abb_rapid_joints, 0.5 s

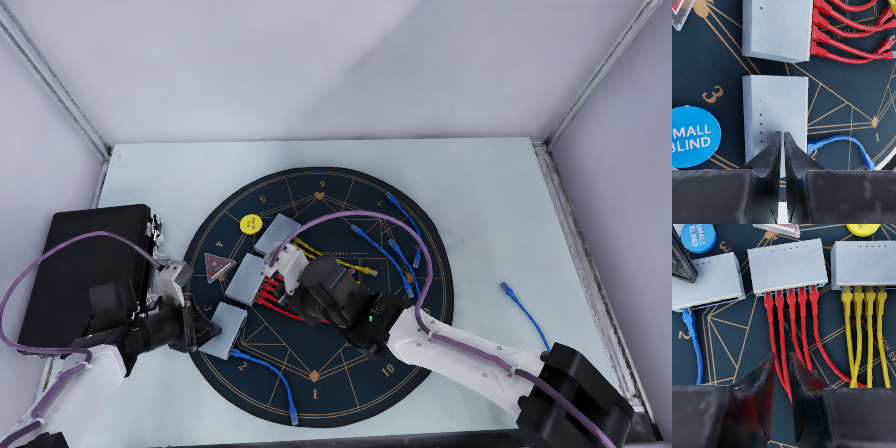R joints 53 111 73 0 -5 -4, 300 115 100, 41 69 -60, 86 -51 0, 12. L joints 16 80 32 -17 43 14, 257 267 45, 49 -58 -66, -27 -81 51, 0. Camera 63 48 837, 47 -2 -88, 0 -100 2
T_ROB_R: MoveAbsJ [52.9,110.6,73.2,0.1,-5.3,-3.6], vmax, fine, tool0;
T_ROB_R: g_MoveTo 12.1;
T_ROB_L: MoveAbsJ [16.1,80.3,31.6,-17.1,42.9,14.3], vmax, fine, tool0;
T_ROB_L: g_MoveTo 0.0;

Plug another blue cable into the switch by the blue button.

T_ROB_R: MoveAbsJ [43.4,108.0,70.6,-0.1,-9.7,-7.1], vmax, fine, tool0;
T_ROB_R: g_MoveTo 12.4;
T_ROB_L: MoveAbsJ [15.8,80.6,30.8,-20.6,38.8,14.4], vmax, fine, tool0;
